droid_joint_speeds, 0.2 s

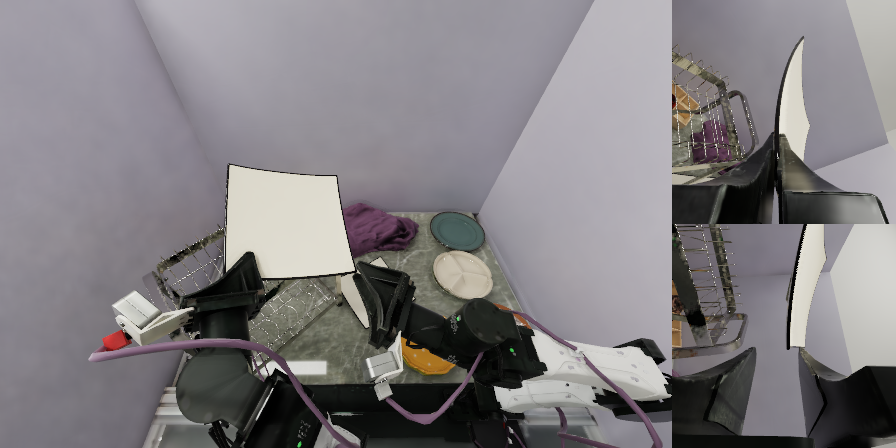R joints 81 64 70 1 16 -93, 127 39 487, 40 91 13, -7 -11 99, 43. L joints 65 32 104 -58 47 -73, 122 225 554, 94 30 17, 0 -49 87, 5. Camera -101 72 880, 67 2 -74, 0 -100 -3

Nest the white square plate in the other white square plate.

[-0.06, 0.26, 0.21, 0.03, -0.03, 0.01, 0.50, 0.00, 0.00, 0.00, 0.00, 0.00, 0.00, 1.00]
